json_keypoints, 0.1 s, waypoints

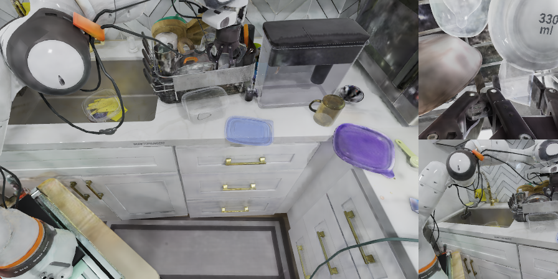R 738 -89 106, -5 6 -100, 57 -82 -8, 38. Camera 163 -448 569, 49 36 -79, 59 -81 0
{"arm": {"points": [743.3, -96.0, 225.7, 721.2, -65.2, 108.3, 754.3, -112.3, 103.9]}}

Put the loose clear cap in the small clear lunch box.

{"arm": {"points": [742.2, -94.2, 223.4, 720.4, -63.9, 105.8, 753.5, -110.6, 101.6]}}
